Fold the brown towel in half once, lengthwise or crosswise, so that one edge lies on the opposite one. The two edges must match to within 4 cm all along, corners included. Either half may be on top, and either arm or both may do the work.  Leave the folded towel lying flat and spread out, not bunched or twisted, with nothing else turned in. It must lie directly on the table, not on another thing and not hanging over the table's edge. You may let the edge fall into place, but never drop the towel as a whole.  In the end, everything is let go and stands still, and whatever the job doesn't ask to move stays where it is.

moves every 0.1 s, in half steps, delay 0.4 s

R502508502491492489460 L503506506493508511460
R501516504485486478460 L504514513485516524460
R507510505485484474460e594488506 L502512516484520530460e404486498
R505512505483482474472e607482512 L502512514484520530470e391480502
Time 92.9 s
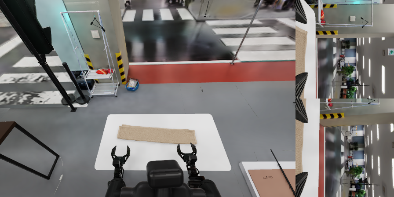C547 R573783387496503600600502504095e576760238 L437785386501495600600500499095e451762243

R499512506481480471488 L510516513482522530487
R499508508483482474495 L512516514482520528495
R501506508485482476500 L508512515482520528500e429480519
R503508508485482476500e563484530 L508508517484520528500e428480527
R503508508485482474500e564484536 L510508519484522530500
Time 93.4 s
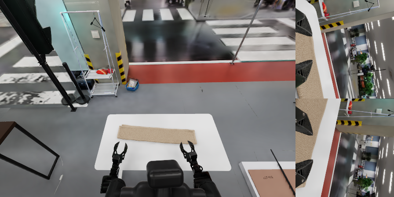C547 R575789388485522596597483519050e591758240 L438790390516513598596522481049e435759244

R499508508483482474500 L510512517484522530500
R501508508483482474500 L508508519484520528500
R501506510485480474500 L508510519484520528500
R503508510485482474500 L510508519484520528500
R501510508483482474500 L508510519484520528500
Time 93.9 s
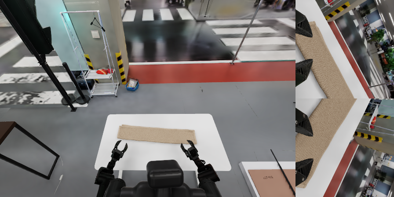C547 R576794389478542588587467538049e605754248 L439795393527534590582540460048e420755250

R499508510483482474500 L510508519484520528500
R501508510485482474500 L508510519484520530500
R501508510485482476500 L508508519484522528500
R503512510483482476500 L508510519484522528500
R507512511483482474500 L503512521484520530500
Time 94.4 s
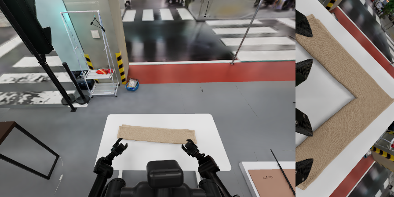C547 R577799389477562575570457557049e617749261 L440799397531556577562550439048e408750263

R507512511483482472500 L505512521484520530500
R505512511483482474500 L505510521484520528500
R505512511483482474500 L503512521484520528500
R509512511483482474500 L503512523484518528500
R507512511483482474500 L503512523484518528500
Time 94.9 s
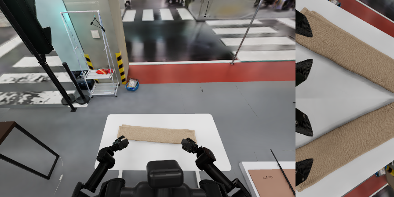C547 R578803390482578560549454574049e624743278 L442803401527575561535551422048e401744279

R509510511485484476500 L503510521487518527500
R507510511489488478500 L504508517489516523500
R507508511490490483500 L504508515490512519500
R501510506488490484500 L502508514490512517500
R505508509490488483500 L502508514490512517500
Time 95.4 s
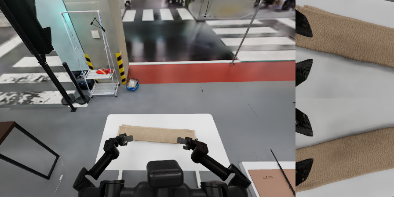C547 R579807391492589544526459587049e625737294 L442807405515588545509544411048e402740296

R501508508490488483500 L500508514490512519500
R501506504493494489500 L503504510494508513500
R499500506 L501500506
hold
hold
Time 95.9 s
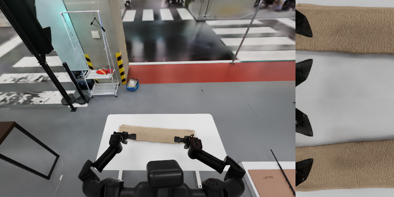C547 R581810392503594535512465593049e623734304 L443809407505594534492534406048e406739305

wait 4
R501518506 L501518508
R503530510 L502530512
R505534509 L505534511
R503530506 L503526510
R503518504 L501516506
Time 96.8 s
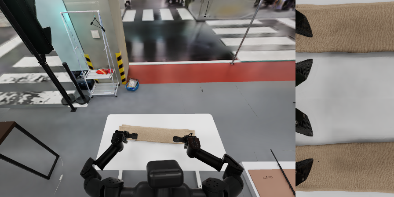C547 R580810394504594535510465593049e621733306 L443810409503594534490534407048e408739308

R502516500 L499512504
R502514502 L501512504
R500518500 L501514504
R500518500 L501514504
R500518500 L501514504
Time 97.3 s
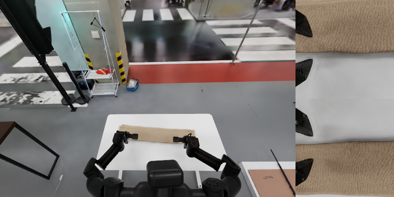C547 R581816396504594534510465593049e619735307 L444816411503594534490534406048e411741310

R500516500 L502514502
R500510500 L502510500
R500504498 L501508496
R501502496 L501508494
R501504496 L501508494
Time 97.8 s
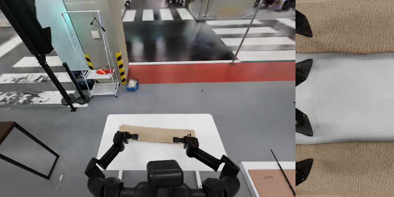C547 R581820396504594534510465593049e618737307 L444819412503594534490534407048e412742310

R501504496 L501508494
R501502496 L501508494
L501508494
L501508494
L501508494
L501508494
L501508494
L501508494
L501508494
R500502498500500500460 L501508494498500500460
R500502498500500500460 L501508494498500500460
R500498498500500500461 L501510494498500500460
R502496502500500500479 L501510494498502500478
R501496504500500500492 L501508494498502500491
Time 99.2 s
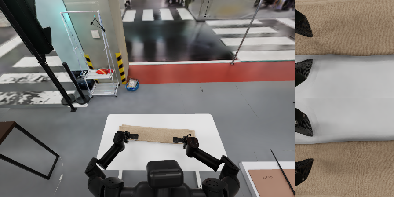C547 R581820396504594534510465593040e618737307 L444819412503594534490535407041e412742311

R501496504500500500492 L501506494498500500491
R501494506502500500492 L501506494498500500491
R501494506 L501506494
R501494506 L501506494
R501496504 L501506494
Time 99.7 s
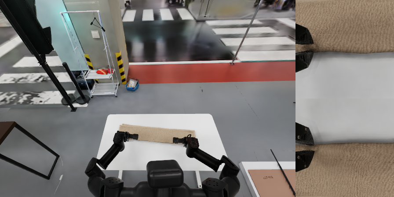C547 R581820395503594533510466594009e618737306 L444819413503594535489535407009e412742311

R501496504 L501506494
R501496504 L501506494
L501506494
L501506494
L501506494
L501506494
L501506494
L501506494
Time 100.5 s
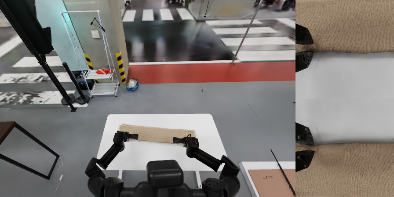C547 R581820396503594534510466593009e618737306 L444819413503594535489535407009e412742310

L501506494
L501506494
R498494471496500499492 L496498465494500499491
R493486441492500501492 L494492435490500499491
R490486424490498501492 L492488422490500501491
R494494451492498501492 L496488453
R494494451492500501492 L497486457496500499491
R492490436490500501492 L493480443492500499491
R487486426490498501492 L491478430490500501491
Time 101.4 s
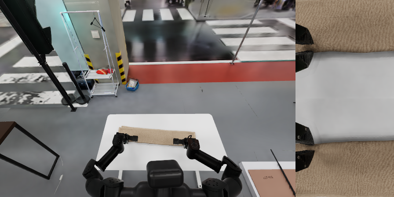C547 R580817387503595530510469595009e621735304 L443819402502596529489529405009e408741306

R492494451494500501492 L495484459
R494494449494500501492 L495486459496500499491
R492490434490500501492 L493482443492500499491
R490486424488500500492 L491478430490500501491
R492494451494500501492 L493484457
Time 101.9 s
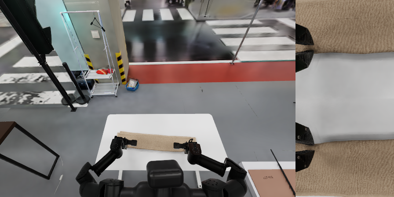C547 R579814374502597524510476596009e625733300 L442816389502597523489523403009e401738299

R492494451494498501492 L495484457496500499491
R493490433490500501492 L493480441492500501491
R490486424488500502492 L491478430490500501491
R494492449492498501492 L495484459
R495480463486498502492 L496472471488500502491
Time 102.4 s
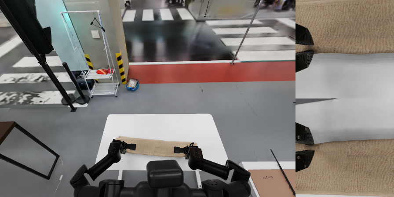C547 R577811361502598518511482598009e628731297 L440812375501599517489517402009e396734294

R495466459475500503492e502488512 L496458467477500503491
R501458510477500503492e492488531 L500452518480500501491
R503466555480500501492 L504458561482498502491
R507470571486502500492 L504466575488498502491
R507478573488502502492 L504474579492500503491
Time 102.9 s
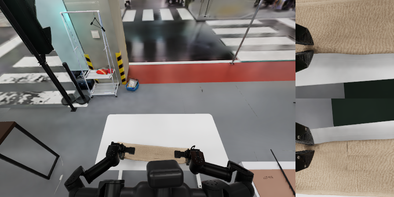C547 R576805346500600504511496599009e630728297 L439807361500600502488502401009e394731293

R507488571486500502492 L504482579490500503491e538484581
R507490569490502501492e477478555 L505484573492498501491e534474579
R503498569494502501492e475476553 L502490575496498501491
R509504574496500499492 L506502577496500501491
R508508566 L505506567
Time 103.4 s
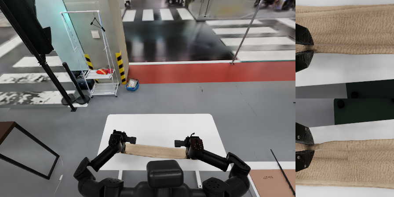C547 R578800360499599487510513599009e626725307 L441801375498599486488486402009e403733308

R505520559 L504512565e540478553
R502530561 L503522569e545474554
R502528551e467492536 L501518559
R503528541e470492532 L502520547
R503528539 L503524541
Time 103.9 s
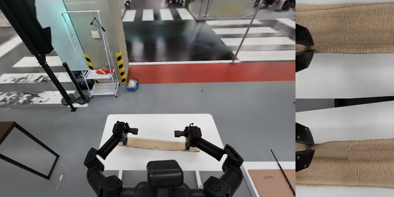C547 R580801377498599484511516598009e619723318 L442803392498598483488482402009e414730323

R502530531 L502524534
R501522520 L501516524
R500518516 L501514520e524486521
R500518512 L502518516e524486519
R499518508 L499520510
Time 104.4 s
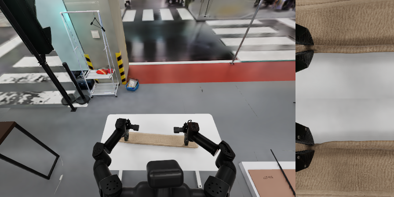C547 R580809388498599484511516598009e612723324 L443810403497598483488482402009e424727332

R499516506 L498524502
R499514506 L497526496
R497516506e484496512 L497526494
R497516506 L498520500
R501508506 L501510504
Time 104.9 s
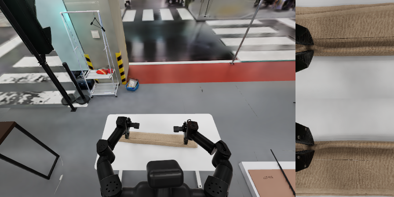C547 R581812392498599484511516598009e608724326 L444811409498599485488485402009e430725336

R499502504 L499502504
hold
L502498502
L502496502
L502496502
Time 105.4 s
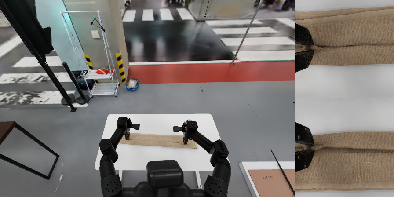C547 R581815393498599483511517598009e606724328 L444816408497598483489482402009e434726338

hold
hold
hold
R495476473504500501492 L497476475506500499492
R493454447510500499492 L494452449510500497492
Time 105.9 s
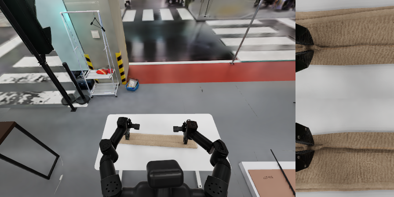C547 R581815393498599483511517598009e608724327 L444816408497598483489483402009e430726336

R489448428514498500492 L495446427514502498492
R490454422514498500492 L500452423514502498492
R492464422510498499492 L499464425512504498492
R491470426508498499492 L497470429510502499492
R493480445506498499492 L497480447508502499492
R493486443506498501492 L497484447506502499491
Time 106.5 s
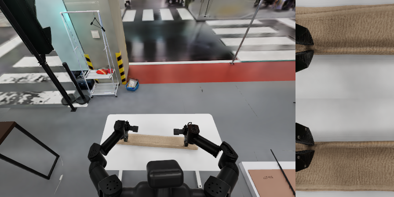C547 R580805381499600493512508599009e618721319 L442806397499600492490492401009e413726325

R493486433506500501492 L494484437506500499491e454474452
R494490439504500501492 L497488445506500499491e463476461
R492494440504500501492 L495494443
R494496439504500499492 L496498437504502501491
R492496438 L495498443
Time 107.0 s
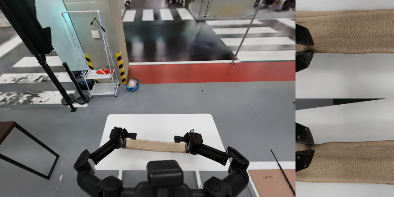C547 R578800366500600500511500599009e627719310 L441800382500600499489499401009e399723311

R495500461 L498498466
R498500469502500500492e507510481 L499498474502500498491
R498500469e507510479 L499498474
R495504463 L498500471
R497502473 L499500478
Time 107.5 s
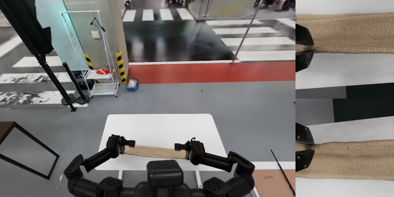C547 R576798354500600502511498599009e631719304 L439799369499600502488502401009e391718302

R499500478 L500498482502500500491
R499500480502500500492 L500498484
R499500480 L500500484
R497502477 L500500484
R499500480 L500498486
